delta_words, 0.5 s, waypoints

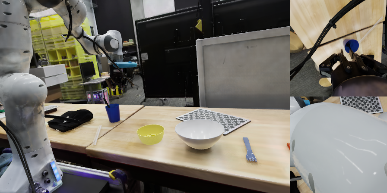R -192 210 1054, -9 99 -8, -73 -12 -67, 32. Camera 371, -3 23 97, 99 13 0

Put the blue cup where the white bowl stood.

R left 6 down 78 near 10 tipaway 0
